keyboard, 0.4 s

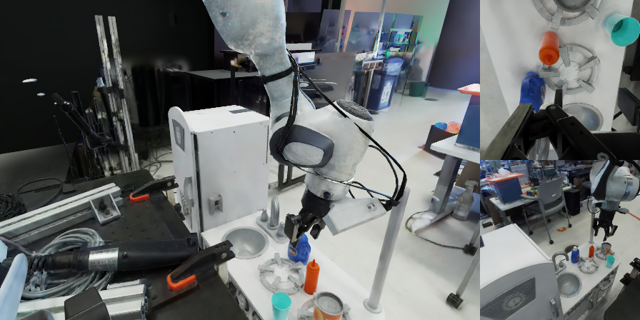R 156 444 524, -13 97 18, -87 -2 -49, 61. Camera 647, 0 41 91, 100 0 0

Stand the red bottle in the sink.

> d11 f31 w9
